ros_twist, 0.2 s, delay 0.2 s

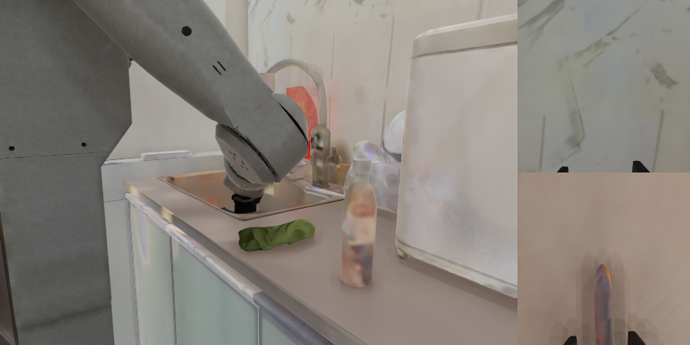R 425 8 613, -2 7 -100, 95 33 1, 24. L 426 346 1239, 93 10 35, 7 -99 10, 30. Camera -10 -785 1002, 51 84 -18, 85 -52 0

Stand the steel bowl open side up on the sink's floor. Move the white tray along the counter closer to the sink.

right_twist: {linear: {x: 0.013, y: -0.013, z: 0.136}, angular: {x: 0.16, y: 0.05, z: -0.09}}
right_gripper: {position: 0.025}
left_twist: {linear: {x: 0.012, y: -0.017, z: -0.071}, angular: {x: 0.10, y: 0.14, z: 0.11}}
left_gripper: {position: 0.030}
